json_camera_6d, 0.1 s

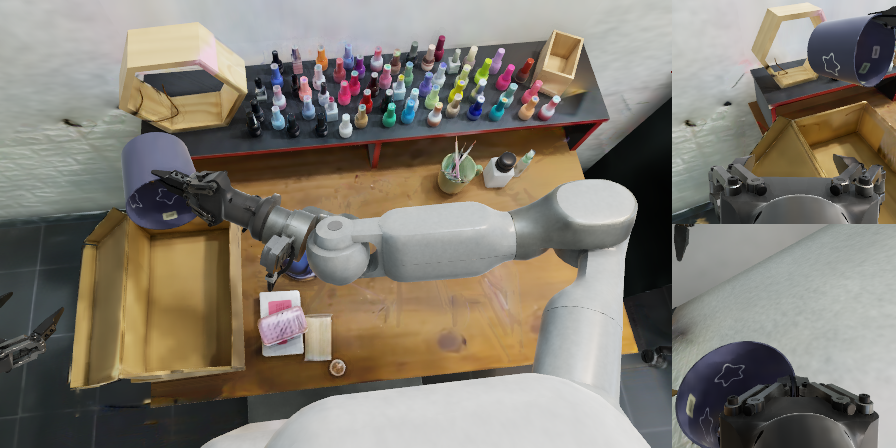R -275 -76 702, -92 -37 8, 22 -69 -69, 5. L -470 123 714, 22 -54 81, 96 26 -9, 89. Camera 1070, 0 -34 -94
{"right": {"position": [-0.275, -0.076, 0.702], "rotation": [-0.313, 0.619, -0.720, 0.219, -0.691, -0.689], "gripper": 0.005}, "left": {"position": [-0.470, 0.123, 0.714], "rotation": [0.160, -0.804, -0.573, 0.963, 0.255, -0.089], "gripper": 0.089}}

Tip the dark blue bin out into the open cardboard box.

{"right": {"position": [-0.285, -0.052, 0.715], "rotation": [-0.313, 0.730, -0.608, 0.140, -0.598, -0.789], "gripper": 0.000}, "left": {"position": [-0.470, 0.123, 0.714], "rotation": [0.160, -0.804, -0.573, 0.963, 0.255, -0.089], "gripper": 0.089}}
